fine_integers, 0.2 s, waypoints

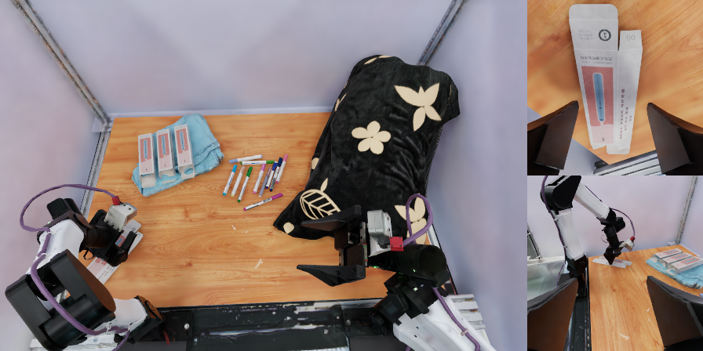R 127 -72 335, 15 95 26, 99 -15 -2, 81. L 208 450 36, 26 -14 -96, -55 -84 -3, 87. Camera -34 21 902, 49 -2 -87, -2 -100 1
12714,-7201,33514,-11135,-9392,-14346,8103,20780,45028,3597,29230,-8808,4446,8716

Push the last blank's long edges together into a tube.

12716,-7199,33475,-11120,-9395,-14357,8172,21303,45517,2891,29400,-8722,4657,8758
